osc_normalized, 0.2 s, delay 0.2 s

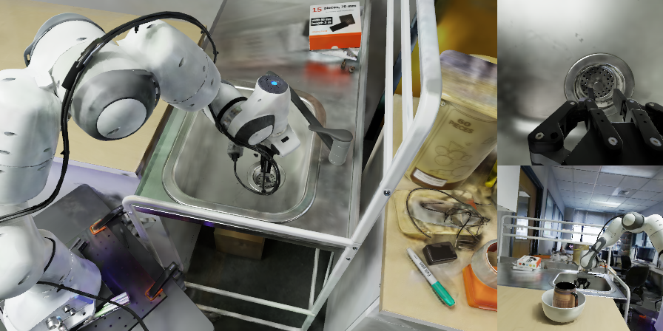R 593 -89 -118, 0 1 -100, 79 62 1, 33. Camera 109 -500 809, 40 40 -82, 71 -71 0

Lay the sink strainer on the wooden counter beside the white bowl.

[-0.002, -0.001, -0.105, 0.000, 0.000, 0.000, 0.25]
